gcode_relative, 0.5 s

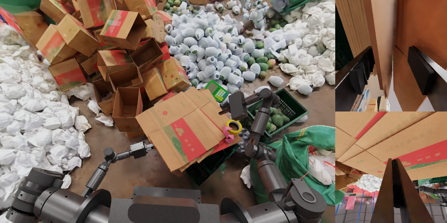R 608 -324 912, -2 62 -78, -100 -3 0, 0. L 423 89 745, 37 -93 0, 0 0 100, 40. Camera -32 -8 2031, 49 2 -87, 6 -100 1

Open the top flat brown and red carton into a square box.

T2 G91 G1 X10.2 Y7.0 Z0.3 A0.0 B0.0 C0.0 S39.3
